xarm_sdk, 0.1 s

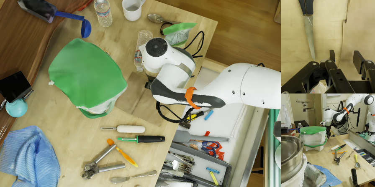R 619 -239 30, 0 0 -100, 30 95 0, 37. Camera 614 158 1310, 4 -25 -97, -99 -11 -1
arm.set_servo_cartesian([619.1, -239.2, 30.2, -180.0, -0.3, 162.5])
arm.set_gripper_position(355)

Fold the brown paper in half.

arm.set_servo_cartesian([619.5, -236.9, 23.2, -180.0, -0.3, 162.5])
arm.set_gripper_position(350)
